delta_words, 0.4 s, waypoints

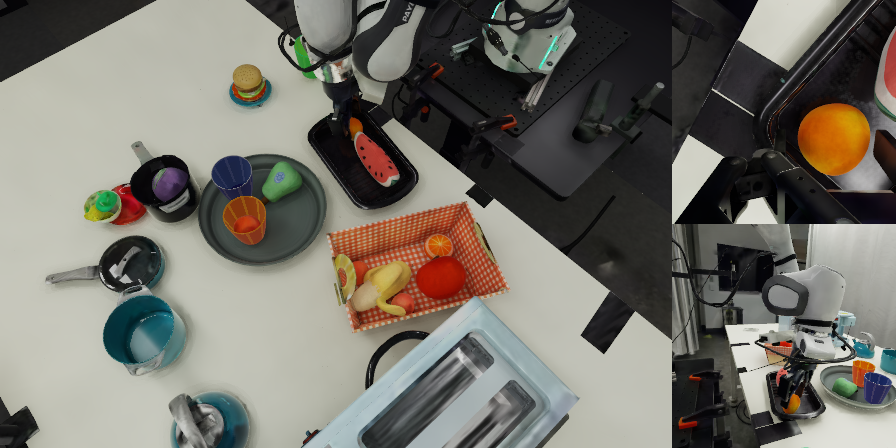R 32 767 635, 18 98 2, -28 7 -96, 67. Camera 811, 0 89 46, 100 0 0

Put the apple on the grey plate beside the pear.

R right 5 up 87 near 29 tipnear 1 ccw 1 tipleft 1 open 17
